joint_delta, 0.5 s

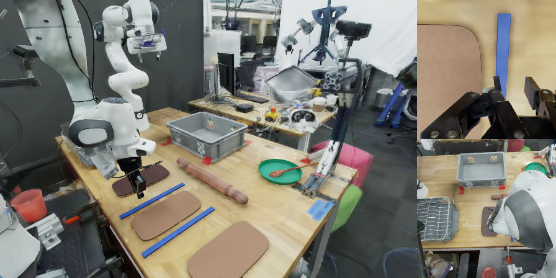R joints 26 20 1 -159 38 179 -19, 333 112 65, 0 2 -100, -10 99 2, 35. Camera 219 -526 546, 51 75 -43, 81 -58 -5

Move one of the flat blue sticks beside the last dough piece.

R417622574553502577479501
